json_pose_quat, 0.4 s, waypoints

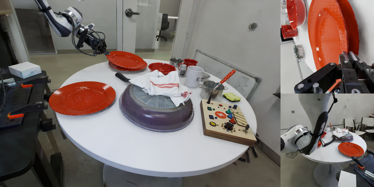R 551 359 67, 66 -50 -56, -43 36 -83, 6. Camera 315 -607 365, 39 76 -52, 90 -42 7
{"arm": {"position": [0.551, 0.359, 0.067], "rotation": [0.212, -0.383, 0.796, -0.417], "gripper": 0.006}}

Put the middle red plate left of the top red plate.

{"arm": {"position": [0.540, 0.354, 0.176], "rotation": [0.202, -0.389, 0.797, -0.415], "gripper": 0.000}}
